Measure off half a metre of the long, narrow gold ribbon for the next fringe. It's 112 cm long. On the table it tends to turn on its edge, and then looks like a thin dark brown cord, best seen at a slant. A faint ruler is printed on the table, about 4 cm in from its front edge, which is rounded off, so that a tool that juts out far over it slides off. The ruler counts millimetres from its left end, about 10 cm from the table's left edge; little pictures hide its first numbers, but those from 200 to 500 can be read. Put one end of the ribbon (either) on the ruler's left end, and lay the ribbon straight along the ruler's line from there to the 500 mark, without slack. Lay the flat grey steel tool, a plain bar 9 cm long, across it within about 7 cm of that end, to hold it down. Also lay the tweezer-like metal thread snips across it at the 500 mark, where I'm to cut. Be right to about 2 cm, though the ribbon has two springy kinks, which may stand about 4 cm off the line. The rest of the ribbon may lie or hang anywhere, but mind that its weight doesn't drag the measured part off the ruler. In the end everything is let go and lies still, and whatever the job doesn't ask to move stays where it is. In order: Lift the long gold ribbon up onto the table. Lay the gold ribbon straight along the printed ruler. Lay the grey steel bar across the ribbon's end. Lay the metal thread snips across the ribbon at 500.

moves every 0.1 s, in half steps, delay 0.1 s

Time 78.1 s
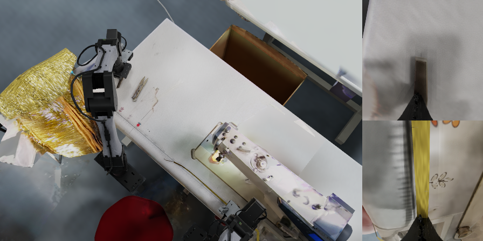C573 R563828253535594501564475573001 L434831402503600497593497464000

L502516493
L502516493
L502516493
L502498493
L502480493
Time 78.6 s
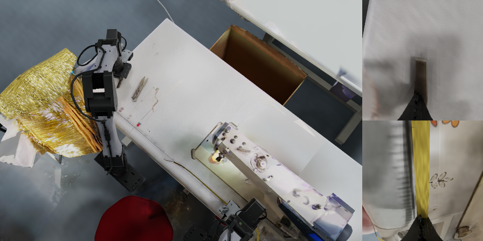C573 R564828253535594501564475573001 L434831402503600497593497464000

L501462494
L502446496
L502446496
L501450502
L501458502
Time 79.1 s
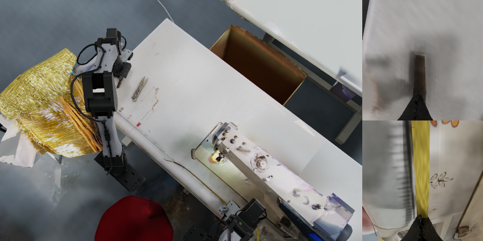C573 R564828253535594501564475573001 L434829402503600495593496464000

L501462502
L501462504
L502462506
L502466506506498501500
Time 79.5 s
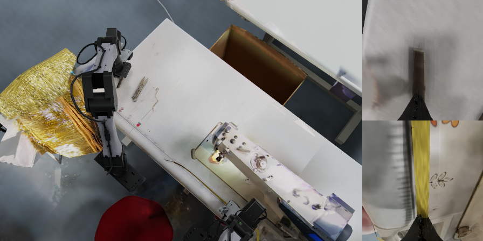C573 R564828253535594501564475573001 L435828402503600495593496464000

L502472503
L500478500
L498488501
L498496501
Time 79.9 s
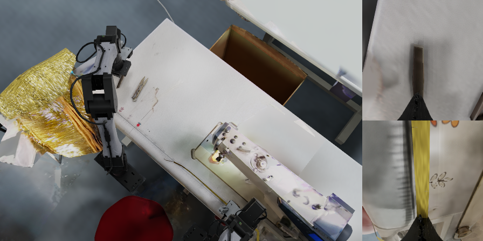C573 R564828253535594501564475573001 L435824402502600497594497465000

hold
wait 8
L497500500516500495514
L496500498531498491509
L496498495543498486511
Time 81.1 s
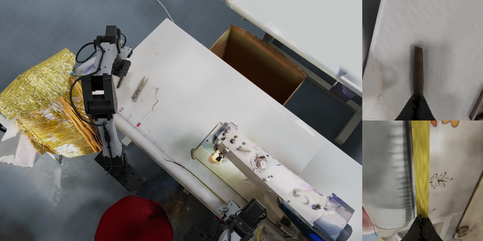C573 R564828253535594501564475573001 L436824399504600503594497465010

L497496505550498483500
L492498519556498481511
L491500525559500481508
L494502528560502483510
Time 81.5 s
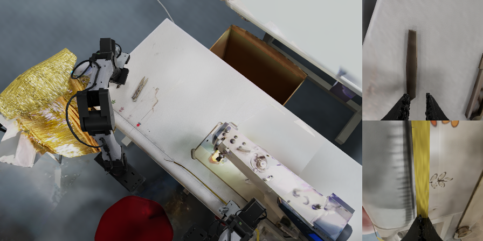C573 R564828253535594501564475573001 L435824395512596524595496468022

L498498532563504483507
L500506538566504483500
L500512541567504485500
L499516544566504486500
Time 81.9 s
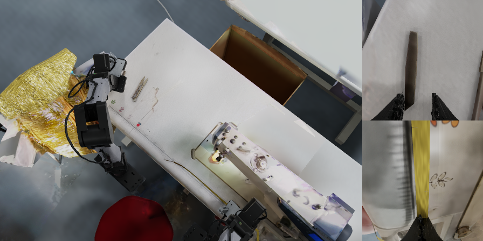C573 R564828253535594501564475573001 L435829395520587546595495468027

L499508547561504487500
L499492550554504491500
L498494540539504495500
L498500532527502499500
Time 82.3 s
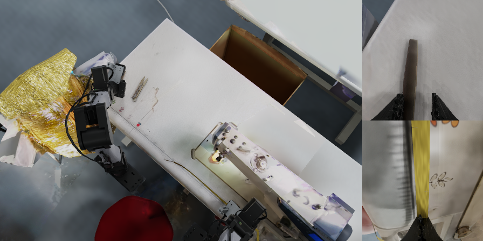C573 R564828253535594501564475573001 L435830399524575562594498467027

L496512521517502499500
L497526510509500498500
L498532504506500498500
L498532501
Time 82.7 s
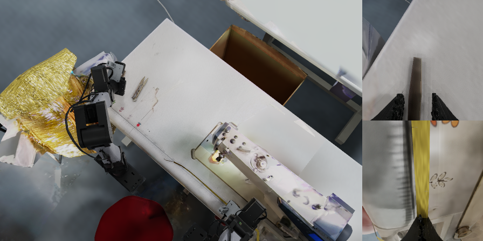C573 R564828253535594501564475573001 L435831401524573565594499466027

L498526501
L497520500
L497516500
L499518498
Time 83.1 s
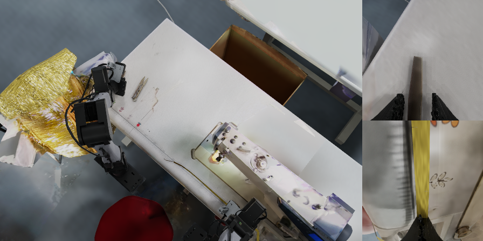C573 R564828253535594501564475573001 L435832402523572565594500466027

L498518497
L499518496
L499516498
L497506502
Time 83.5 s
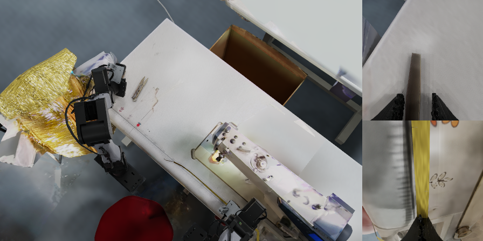C573 R564828253535594501564475573001 L435833402524571566594500466027

L497506500
L499506496
L499506496
L499506496
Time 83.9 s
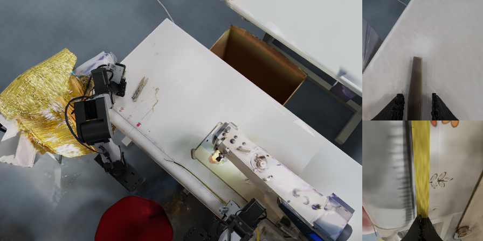C573 R564828253535594501564475573001 L435833402525570567594500466027

L499506496
L499506496
L499506496
L499506496
L499506496
L499508496
L499510496
L499510496
L499510496
L499510493497500500472
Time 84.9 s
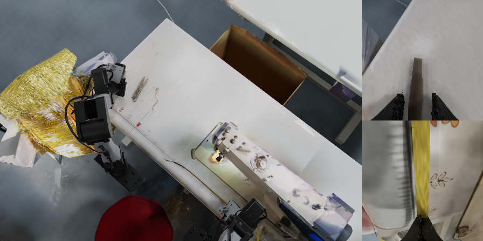C573 R564828253535594501564475573001 L435833402525569568594500466027

L499510493496500501472
L503510490494500499489
L503508490496500501489
L503510490496500501489
L503508490
L503508490
L501496492
L501484492
L500472490
